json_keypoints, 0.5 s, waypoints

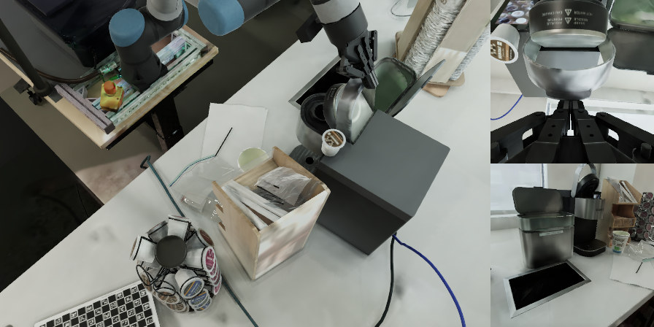R 780 74 464, 64 6 -77, -10 99 0, 1. Camera 935 -486 1105, -30 35 -89, 75 66 1
{"arm": {"points": [703.6, 66.3, 556.6, 781.0, 63.3, 464.3, 778.8, 84.5, 464.3]}}

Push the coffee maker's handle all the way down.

{"arm": {"points": [676.4, 62.9, 557.1, 754.1, 60.6, 465.1, 752.1, 80.5, 465.1]}}
